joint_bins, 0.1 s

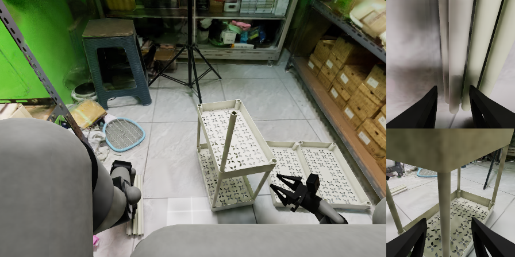R joints 33 38 9 -93 30 -33 -58, 398 -237 226, 67 74 -8, 74 -67 0, 49. L joints -13 3 22 -41 -26 66 -24, 345 316 37, -24 -5 -97, 19 -98 0, 36. Torso joints 110. Base. Camera 64 62 838, 70 -1 -72, 0 -100 1

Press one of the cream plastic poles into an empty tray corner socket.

128 128 127 124 127 131 131 142 128 128 128 128 128 129 128 102 127 128 128 128
